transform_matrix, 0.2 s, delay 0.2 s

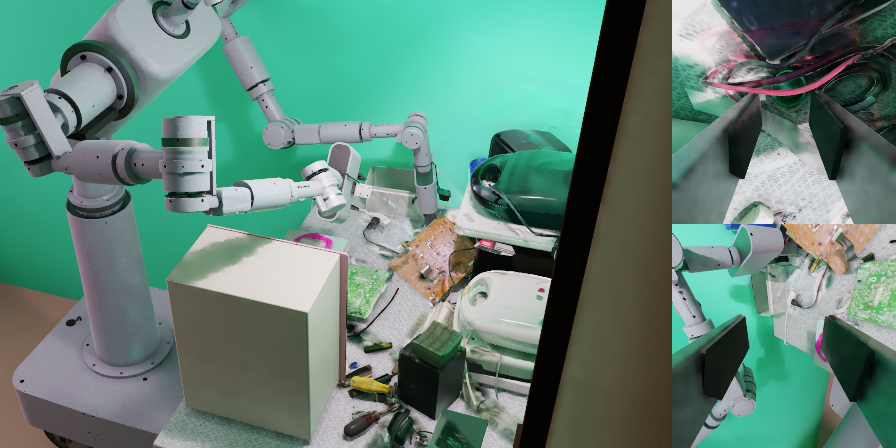R 458 41 265, 0 77 -64, 0 -64 -77, 60. L 577 308 24, 17 5 -98, 30 -96 0, 38. Camera 944 -1404 1293, -28 76 -59, 94 35 0
right matrix: 1.000 -0.001 0.002 0.458 -0.002 -0.643 0.766 0.041 0.000 -0.766 -0.643 0.265; gripper: 0.060
left matrix: 0.940 0.296 0.169 0.577 0.291 -0.955 0.054 0.308 0.177 -0.002 -0.984 0.024; gripper: 0.038

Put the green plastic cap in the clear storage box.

right matrix: 1.000 -0.003 0.002 0.460 -0.004 -0.642 0.766 0.041 -0.001 -0.766 -0.642 0.266
left matrix: 0.942 0.290 0.170 0.581 0.286 -0.957 0.052 0.309 0.178 0.000 -0.984 0.020; gripper: 0.037
